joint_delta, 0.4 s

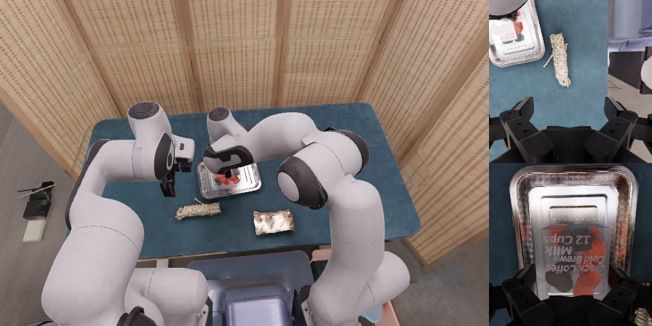R joints 21 30 13 -110 -11 140 76, 519 99 78, 1 -1 -100, -98 -18 -1, 85. L joints -1 -41 0 -154 0 113 45, 329 244 301, -1 -1 -100, -100 1 1, 85. Camera -139 25 1130, 54 0 -84, -2 -100 -1

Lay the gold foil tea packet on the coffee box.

R405332542318630500377496 L466533459465452552449441
